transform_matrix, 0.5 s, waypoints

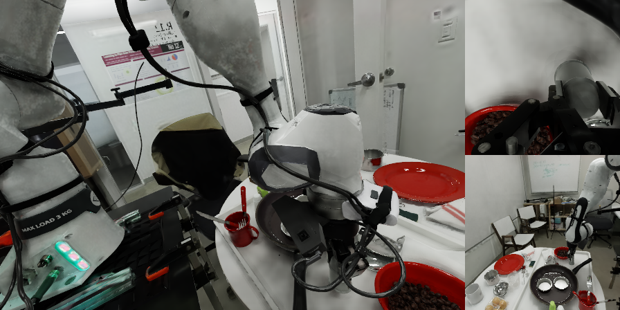R 457 -246 92, -2 0 -100, 30 95 0, 38. Camera 228 -453 506, 31 88 -35, 87 -41 -26
matrix: -0.954 0.299 -0.025 0.457 0.299 0.954 0.004 -0.246 0.025 -0.004 -1.000 0.092; gripper: 0.038

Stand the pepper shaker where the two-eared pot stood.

matrix: -0.952 0.307 0.004 0.445 0.307 0.952 -0.003 -0.253 -0.004 -0.002 -1.000 0.052; gripper: 0.000
